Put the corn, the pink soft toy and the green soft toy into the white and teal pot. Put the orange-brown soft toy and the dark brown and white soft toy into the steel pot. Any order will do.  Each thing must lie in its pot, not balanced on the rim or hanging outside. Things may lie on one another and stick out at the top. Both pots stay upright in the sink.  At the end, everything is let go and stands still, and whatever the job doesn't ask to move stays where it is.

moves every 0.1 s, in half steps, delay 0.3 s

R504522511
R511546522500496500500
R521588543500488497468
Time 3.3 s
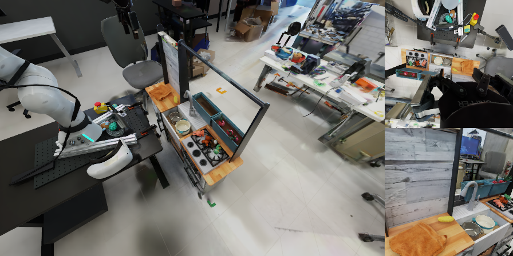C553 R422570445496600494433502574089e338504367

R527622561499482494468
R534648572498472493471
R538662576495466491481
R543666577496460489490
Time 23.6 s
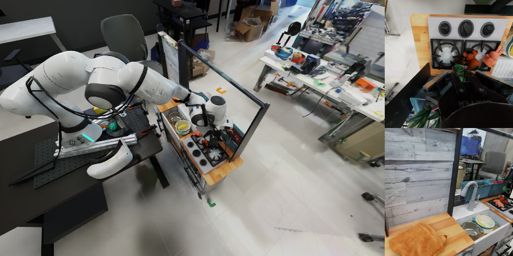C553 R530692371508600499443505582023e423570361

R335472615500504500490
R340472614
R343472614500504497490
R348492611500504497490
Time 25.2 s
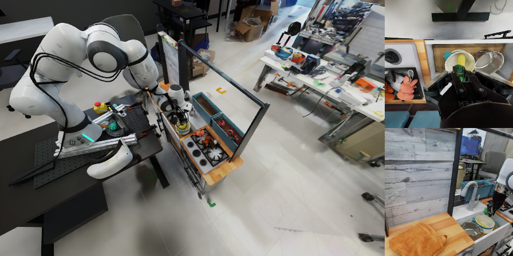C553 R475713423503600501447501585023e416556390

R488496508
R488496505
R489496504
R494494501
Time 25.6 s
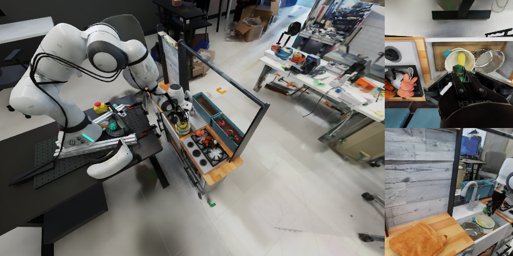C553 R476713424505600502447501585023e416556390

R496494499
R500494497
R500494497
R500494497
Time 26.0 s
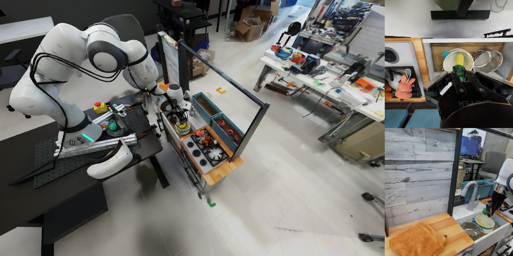C553 R475713424505600502447501585023e416556390

R500496497
hold
hold
hold
hold
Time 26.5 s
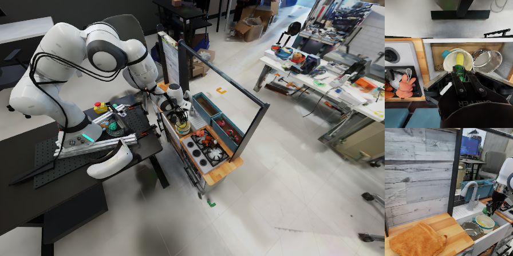C553 R475713424505600502447501585023e416556390

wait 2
R499528502500512503490
R499556502500526503490
R500582503500530503490
R505602504500530500490
R512598507500522497490
R516586508498514496490
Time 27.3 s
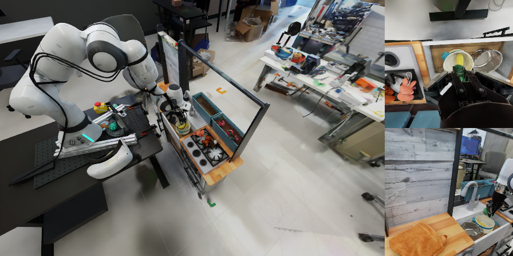C553 R473714424504600502452500588023e416557390

R519570508499508494490
R522558508499506494490
R523544506499504494490
R522534502
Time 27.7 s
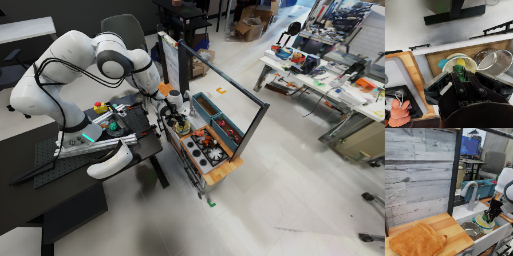C553 R471725424502600502461499592023e418565392

R520526504498502496519
R519522503498502496519
R516520503498502496519
R514520502498502496512
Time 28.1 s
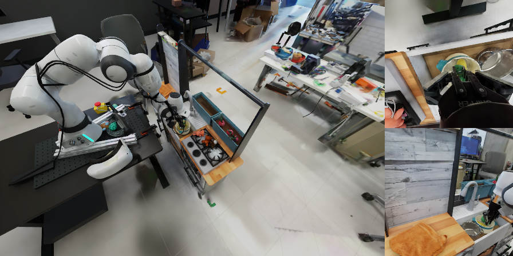C553 R472729424503600503462499592023e419569392

R512520502
R509516502
R504510501
hold
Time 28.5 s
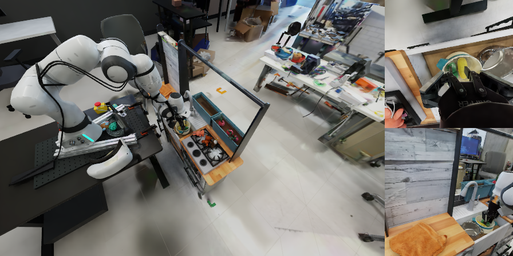C553 R473730425504600502462499593042e419570393

R501498498
R500494497
R498494499
R498494499
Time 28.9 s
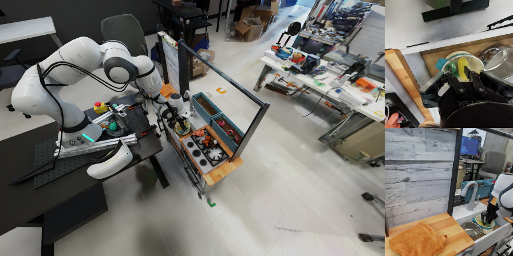C553 R474732425505600502463500593042e419573395

R497494497
R497494497
R497494497
R497494497
R497494497
R496472499
R494448498
R493404496
R488370495500502503500
R496340483499508504519
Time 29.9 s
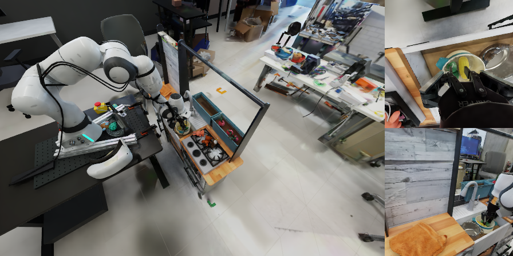C553 R475731425505600502462500593042e418571395

R500326472498514506519
R525334448498520506516
R545350431499524507507
R570388413499526507500
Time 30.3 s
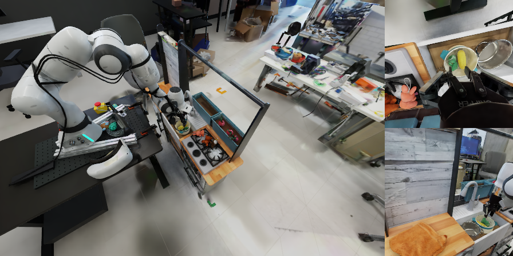C553 R479712424508600502465501594054e415557392

R589420405501528506500
R605456405501524506500
R614480413501522506500
R605496434501514506500
